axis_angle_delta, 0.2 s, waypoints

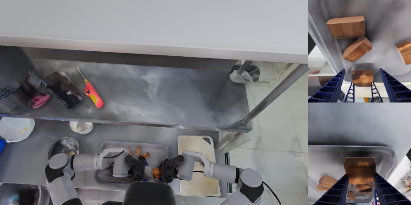R 258 -68 37, -1 34 -94, -100 -6 0, 50. L 257 7 46, 0 -35 -94, 100 0 0, 76. Camera 79 -28 1237, 47 2 -88, 6 -100 2

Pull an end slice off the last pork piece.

right position: 0.1 1.1 -1.2; rotation: -0.01 0.00 -1.00 3.0; gripper: 4.7
left position: 0.0 0.0 0.0; rotation: 0.49 -0.54 0.69 0.1; gripper: 7.7
